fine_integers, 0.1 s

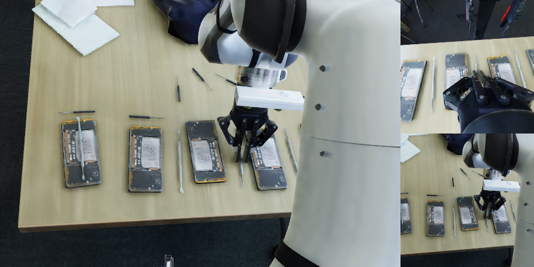R 455 -88 15, -57 3 -82, 5 100 0, 16. Camera -32 211 850, 53 -21 -82, -9 -98 19
45542,-8778,1469,-564,-25316,-228,1592

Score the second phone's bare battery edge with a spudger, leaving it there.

45574,-8792,1469,-568,-25322,-231,1416
